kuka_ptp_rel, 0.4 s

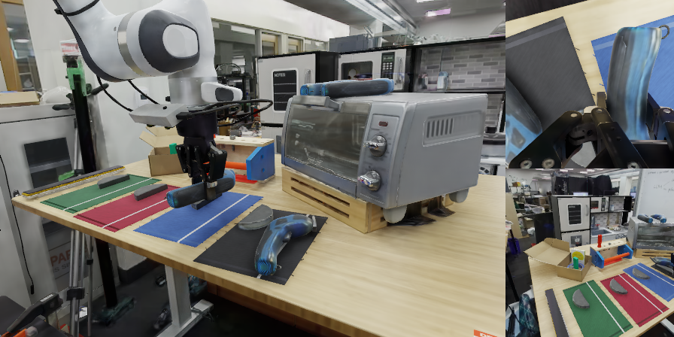R joints -1 -4 1 -149 0 145 14, 435 1 90, -1 0 -100, 25 97 -1, 34. Camera -16 -410 305, 81 52 -28, 53 -85 -5

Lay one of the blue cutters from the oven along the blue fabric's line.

PTP_REL {A1 0.52, A2 4.28, A3 0.33, A4 -0.32, A5 -0.34, A6 4.52, A7 0.10}
GRIP(0.0)
